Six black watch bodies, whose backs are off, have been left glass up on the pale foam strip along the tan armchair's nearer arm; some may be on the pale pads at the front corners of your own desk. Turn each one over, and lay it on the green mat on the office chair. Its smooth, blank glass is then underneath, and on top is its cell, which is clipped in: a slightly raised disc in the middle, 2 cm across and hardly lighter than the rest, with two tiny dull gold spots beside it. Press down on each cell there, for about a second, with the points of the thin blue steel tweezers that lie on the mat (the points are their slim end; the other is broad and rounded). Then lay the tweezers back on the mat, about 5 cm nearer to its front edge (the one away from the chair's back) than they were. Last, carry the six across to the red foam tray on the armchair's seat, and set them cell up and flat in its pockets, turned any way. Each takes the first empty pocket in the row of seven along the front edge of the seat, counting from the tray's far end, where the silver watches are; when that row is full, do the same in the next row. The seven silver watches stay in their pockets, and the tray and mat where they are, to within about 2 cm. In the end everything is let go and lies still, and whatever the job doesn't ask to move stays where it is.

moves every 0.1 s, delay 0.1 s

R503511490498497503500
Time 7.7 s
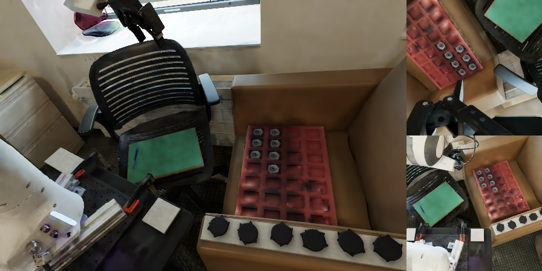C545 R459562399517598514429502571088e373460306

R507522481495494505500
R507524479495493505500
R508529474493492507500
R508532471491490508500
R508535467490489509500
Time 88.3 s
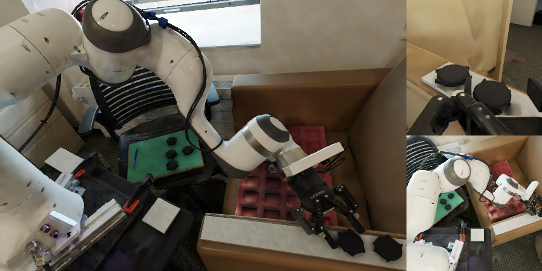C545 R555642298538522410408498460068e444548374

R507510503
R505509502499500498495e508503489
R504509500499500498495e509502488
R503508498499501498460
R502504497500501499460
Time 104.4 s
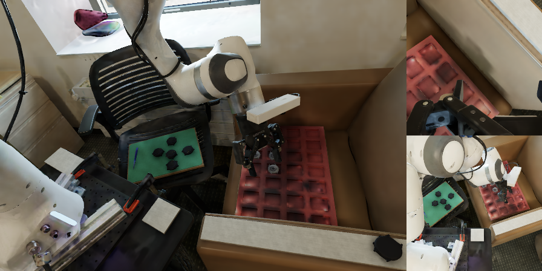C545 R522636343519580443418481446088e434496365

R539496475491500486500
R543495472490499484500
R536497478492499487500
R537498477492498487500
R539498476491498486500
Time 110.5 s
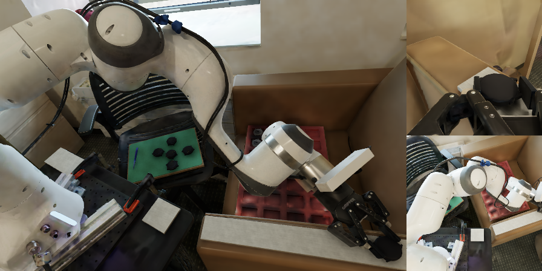C545 R573645295553529420417499444048e454547361

R498488504504501502460
R493476508508501505460
R478466518514501510460
R462458526518501516490
R446466529519502519490
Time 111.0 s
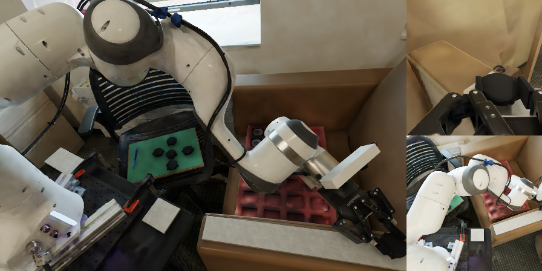C545 R575641296553533422417501445046e454541359

R435477531519502521490
R431490531517502520490
R429498530516502520490
R429502528515502520490
R433502526515502519490
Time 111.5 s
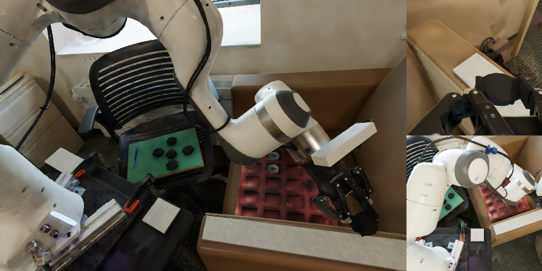C545 R561634305543555428416496446046e451517358

R434500525515501520490
R434498525515501520490
R436496524514500519490
R435495524513500519490
R434495524512500520490
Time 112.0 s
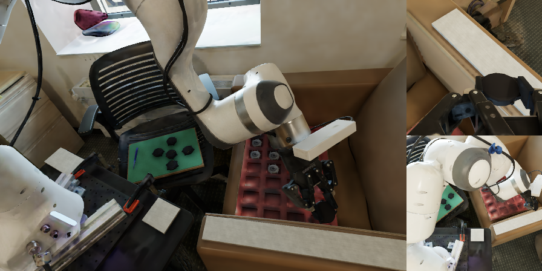C545 R543636314528574439417487446046e448502352

R433496524511500520490
R433497524511499520490
R433497524511498519490
R432497524511498519490
R444496517508498515490
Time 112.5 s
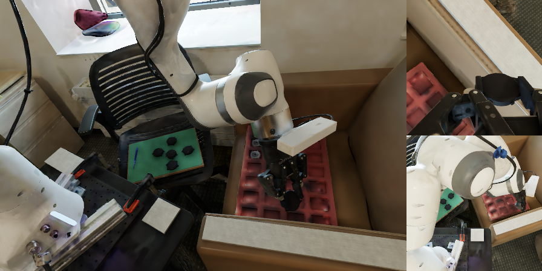C545 R529637323514584448420479444046e445493346

R445497518507498515490
R443498519508497515490
R438500522509497517490
R446499518508497514490
R445498518508497514490
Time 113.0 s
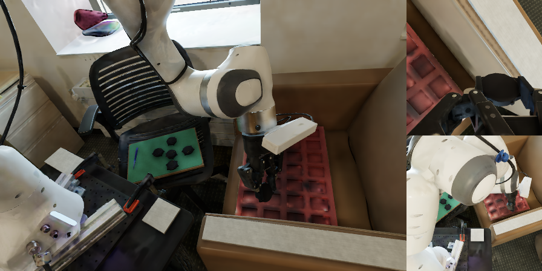C545 R513638331500590457426471439046e442488341

R444499519508496515490
R439501522509496516490
R447500518507496513490
R447500518507496513490
R445501519508496513490
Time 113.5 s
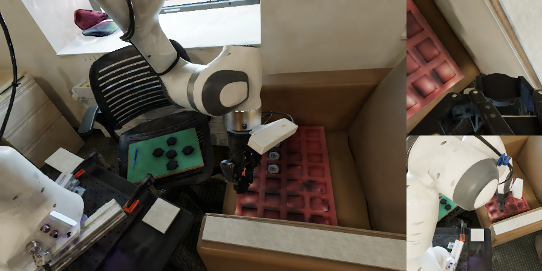C545 R500640339489593465432467434046e441485339

R441502522509496514490
R448500516507496512490
R448501516507496512490
R447502518508496512490
R443503521509495513490
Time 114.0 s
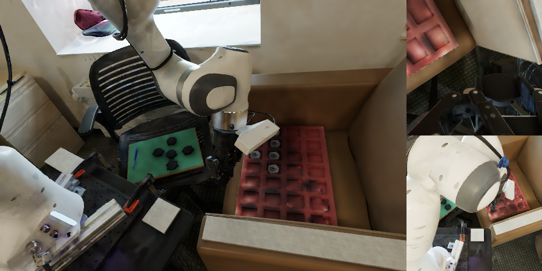C545 R489643347480594472438466429046e441484337

R450502516507496511490
R450503517507496510490
R449505518508496511490
R446508521509496511490
R453507516508496510490
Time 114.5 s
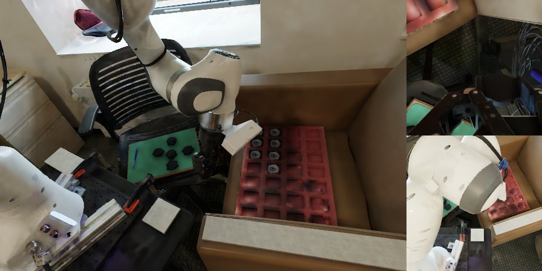C545 R476645357470593480445466424046e441484336

R453511517508497509490
R453513519509497509490
R449516523510497509490
R456515519509497508490
R456516519509497507490
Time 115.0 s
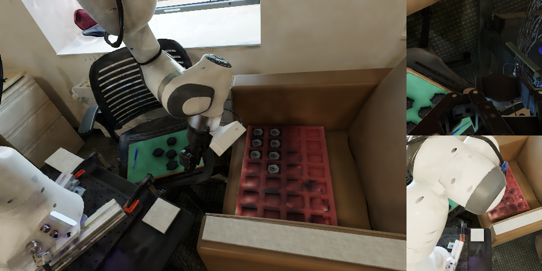C545 R463648366461591488450468419046e443486335

R455517521510498507490
R452519524511498507490
R457516518509498506490
R457517518509499506490
R456518520509499506490
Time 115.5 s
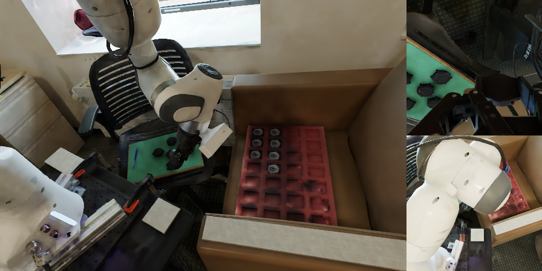C545 R451653376455589497454474415046e448492334

R453519523510499507490
R458517518509499506490
R457518519509500505490
R457520520510500505490
R453521523511500505490
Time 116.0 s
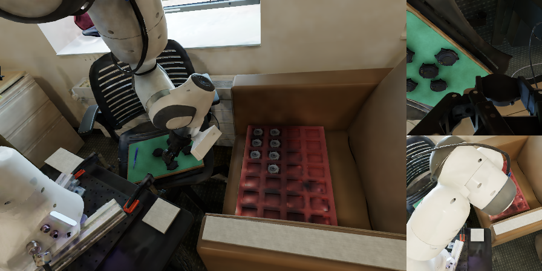C545 R441659386450586507455481413046e453499333

R458518517509500505490
R457519518509501505490
R457520519509501505490
R455522523510501505490
R460519518508501504490
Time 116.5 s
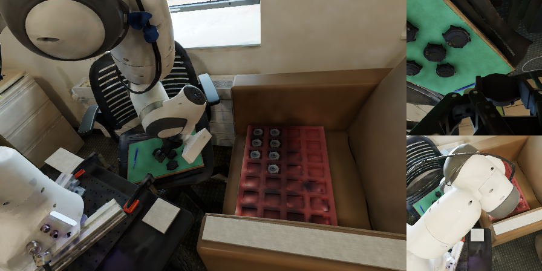C545 R431664395447583517454488412046e458508332

R460523519508501505490
R460526520509501505490
R458529523510501506490
R462526518508501505490
R463532515508501506490
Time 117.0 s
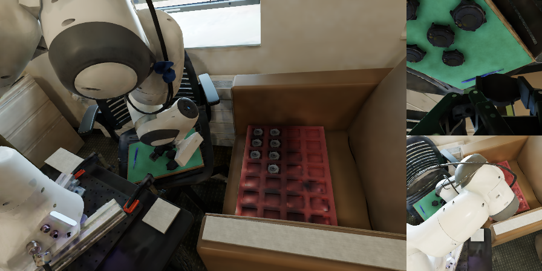C545 R421672405443578527452496413046e462523331

R465537513507500506490
R466540512507500506490
R469537510506499506490
R471536505505499505490
R474532501504498504490
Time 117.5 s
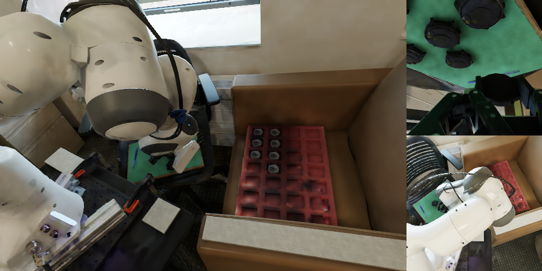C545 R416682411440572534450499414046e464538330

R476529497503497504490
R477525494502497504490
R477522492502496504490
R477518490501496504490
R476516489501495503490e497514506
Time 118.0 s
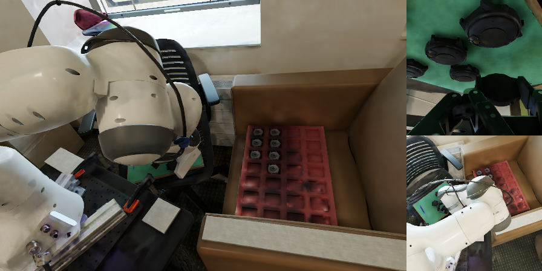C545 R414690414439569538447501415046e464550329

R476514488501495503490e497511508
R475513488500495503490
R475512488499495504490
R475510488499495503490
R475508487499494503490
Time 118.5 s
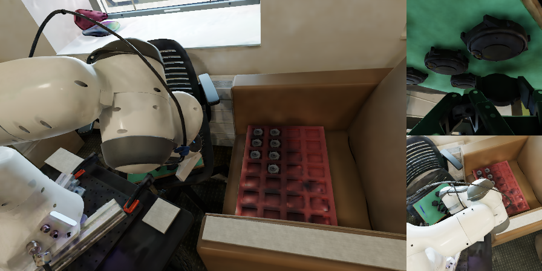C545 R414694415438567540447502415046e463554328

R475507487498494502490
R475506486498494502490
R475506486498495502490
R475506486498495502490
R476505487498495502490
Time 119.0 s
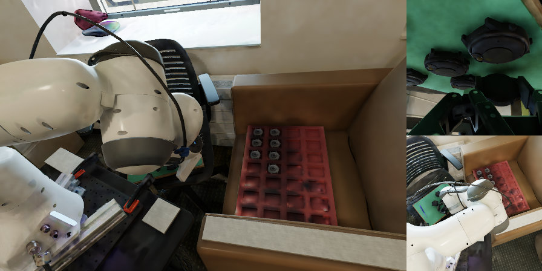C545 R414694415438567540448503415046e463555328

R477505487498495502490
R478505487498496502490
R478505487497496502490
R479505487497496502490
R479505487497496502490
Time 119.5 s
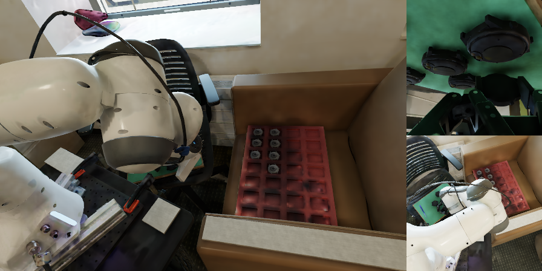C545 R413694415437567540448503415046e463555329

R480505487498496502490
R480505487498496502490
R480505487498496502490
R481505487497496502490
R482505488498497501490
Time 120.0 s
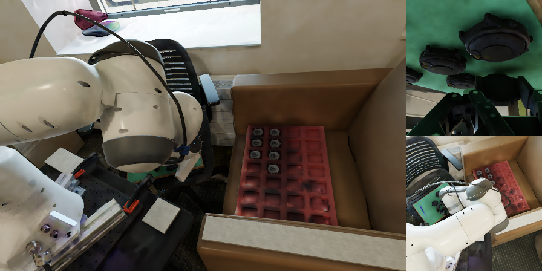C545 R412694415437567540449502414046e463555329

R483505488498497501490
R484505488498497501490
R484505488498497501490
R485505487498497501490
R485505487498498501490
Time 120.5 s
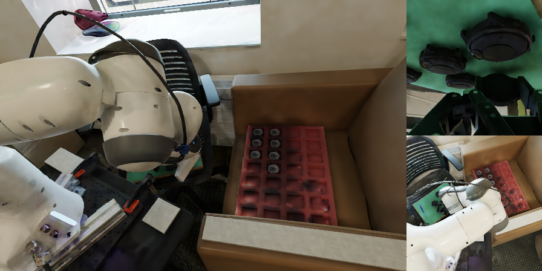C545 R412694415436567539449502414046e463555330

R485505487498498501490
R485505487498498501490
R485505487498498501490
R485505487498498501490
R485505487498498501490
R485505487498498501490
R485506487498498501490
R485507487498497501490
R485508487498497501490
R485509487498497501490
R485509487498498501490
R486510487498498501490
R486510487498498501490e498502509
R486510487498498501490e498502509
R486510487497497501490
R486510487497497501490
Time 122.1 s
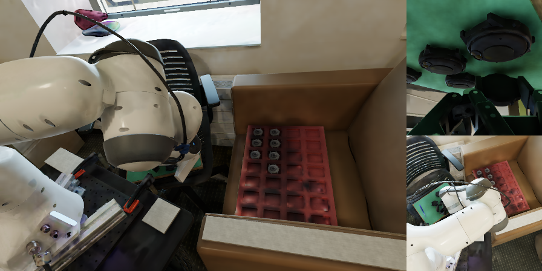C545 R412694415436566540449502414046e463555330

R486510487497496500490
R487510487497496500490
R488510487497497500490
R488510487497497500490
R489510487497497500490
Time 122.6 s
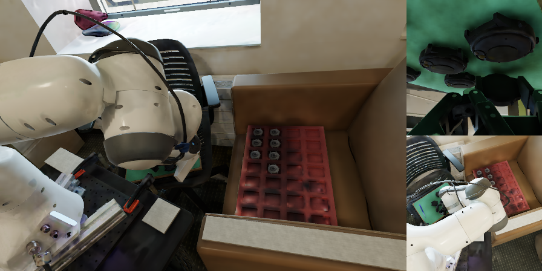C545 R411694415436566540449502414046e463555331

R489510486497497500490
R490510486497497500490
R490510486497497500490
R490510486497497500490
R490510486497497500490
R490510486497497500490
R490510486497497500490
R492510487497497500490
R495510488497497500490
R497510489497497500490
R500510490497497500490
